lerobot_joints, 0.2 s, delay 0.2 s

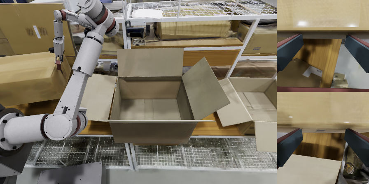R joints 39 65 -31 -77 139 70 -53, 564 -190 479, 9 36 -93, 99 3 10, 74. L joints -41 44 15 -97 -128 82 39, 553 295 479, 10 -36 -93, -99 -3 -10, 73. Torso joints 631. Base. Head 18 45. Camera -271 -594 981, 71 -8 -70, -14 -99 -3
{"right_j1.pos": 39.1, "right_j2.pos": 64.7, "right_j3.pos": -30.6, "right_j4.pos": -77.2, "right_j5.pos": 139.1, "right_j6.pos": 70.4, "right_j7.pos": -53.3, "right_grip.pos": 95, "left_j1.pos": -41.2, "left_j2.pos": 43.6, "left_j3.pos": 14.9, "left_j4.pos": -97.4, "left_j5.pos": -128.3, "left_j6.pos": 81.9, "left_j7.pos": 38.8, "left_grip.pos": 94, "t1.pos": 631.1, "forward.pos": 0.0, "left.pos": 0.0, "turn_left.pos": 0.0, "pan.pos": 18.4, "tilt.pos": 45.5}

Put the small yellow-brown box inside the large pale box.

{"right_j1.pos": 40.4, "right_j2.pos": 64.0, "right_j3.pos": -30.2, "right_j4.pos": -76.1, "right_j5.pos": 139.7, "right_j6.pos": 73.0, "right_j7.pos": -54.0, "right_grip.pos": 93, "left_j1.pos": -42.5, "left_j2.pos": 45.3, "left_j3.pos": 14.3, "left_j4.pos": -95.9, "left_j5.pos": -129.7, "left_j6.pos": 83.0, "left_j7.pos": 37.9, "left_grip.pos": 93, "t1.pos": 631.1, "forward.pos": 0.1, "left.pos": 0.0, "turn_left.pos": 0.0, "pan.pos": 18.3, "tilt.pos": 45.5}
